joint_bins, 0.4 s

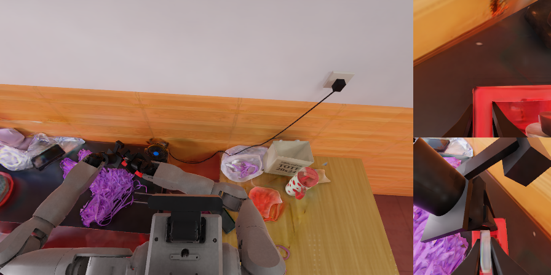R joints -41 -3 74 86 -51 -34 -20, 506 374 127, 47 73 -50, 84 -54 -1, 11. L joints 1 70 -21 -99 49 36 22, 547 420 65, 48 -34 -81, -56 -83 1, 19. Camera 27 -42 1232, 49 -1 -87, 1 -100 2

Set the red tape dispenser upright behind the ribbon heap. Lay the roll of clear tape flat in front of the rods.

126 123 130 135 123 127 124 0 130 129 125 128 130 128 126 0
